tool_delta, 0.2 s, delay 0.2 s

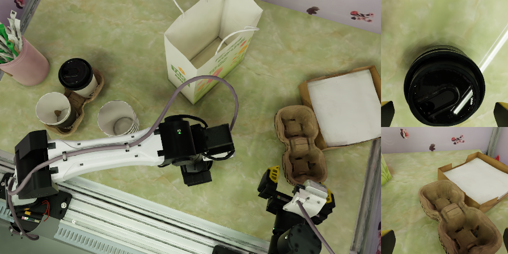R 233 703 54, 35 35 87, 93 0 -38, 92. L 11 805 117, 16 99 3, 21 0 -98, 87. Camera 888, -1 97 24, 100 1 0

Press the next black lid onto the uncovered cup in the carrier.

R500500500500500500501 L495500525500494500501
